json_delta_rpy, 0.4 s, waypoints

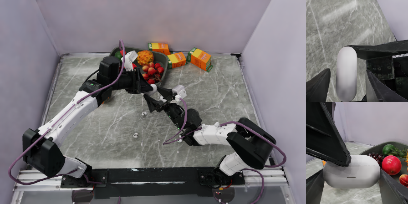R 292 0 266, 72 60 36, 67 -73 -12, 68. L 307 23 280, 43 -81 -39, -51 -58 64, 44. Camera -191 15 961, 53 -2 -85, -2 -100 1

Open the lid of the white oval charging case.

{"right": {"position": {"x": 0.2, "y": 0.2, "z": 0.9}, "rotation": {"roll": 0.1, "pitch": -0.1, "yaw": 0.0}, "grip": 0.31}, "left": {"position": {"x": 6.1, "y": 2.7, "z": 3.2}, "rotation": {"roll": -2.2, "pitch": 2.5, "yaw": 0.3}, "grip": 0.51}}
